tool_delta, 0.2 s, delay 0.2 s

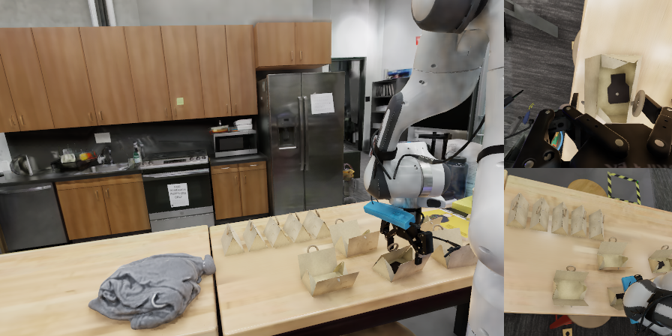R 413 478 690, 0 100 -4, -37 4 93, 89. Camera 539, -2 25 97, 100 7 0

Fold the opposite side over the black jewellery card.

R497530499496499499500
